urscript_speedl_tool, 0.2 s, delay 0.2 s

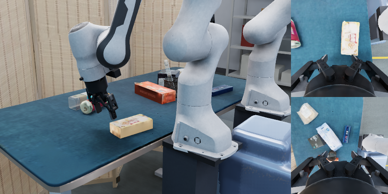R 268 181 1576, 4 100 0, 74 -3 -67, 85. L -141 410 1077, 20 96 19, 67 1 -74, 85. Camera 481, 0 30 95, 100 0 0

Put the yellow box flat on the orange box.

speedl(in_tool([0.000, 0.000, 0.000, 0.00, 0.00, 0.00]), a=5) # right
rq_move(0) # right
speedl(in_tool([0.043, 0.037, 0.017, -0.03, 0.15, 0.04]), a=5) # left
rq_move(0) # left
